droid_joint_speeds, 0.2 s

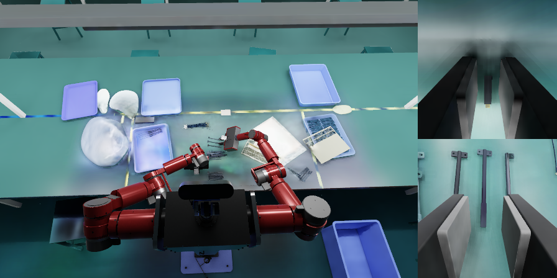R joints 158 -104 81 5 -137 53 -84, 571 -117 42, 26 60 -75, 96 -21 16, 22. L joints -124 -124 149 -41 -19 88 117, 380 50 15, -9 0 -100, -1 100 0, 16. Camera -139 6 1376, 48 -3 -88, -4 -100 1

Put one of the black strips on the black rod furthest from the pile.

[0.00, 0.00, 0.00, 0.00, 0.00, 0.00, 0.00, 0.71, 0.01, 0.01, 0.00, -0.01, 0.02, 0.00, 0.00, 0.88]
